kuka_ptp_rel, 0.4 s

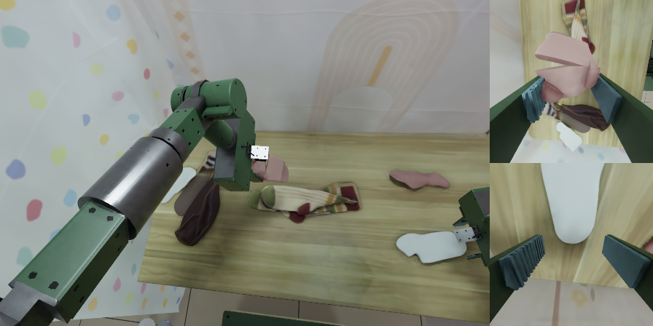R joints 48 92 -78 -109 -25 -32 110, 407 -403 68, 2 -12 -99, 98 21 0, 71. L joints 128 -110 -95 -72 149 60 87, 497 90 214, 9 -29 -95, -100 -1 -10, 48. Camera 221 16 817, 42 15 -89, 11 -99 -12

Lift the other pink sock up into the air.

R: GRIP(70.2)
L: PTP_REL {A1 -0.07, A2 0.24, A3 -2.69, A4 3.99, A5 -0.15, A6 2.71, A7 3.49}
L: GRIP(46.6)
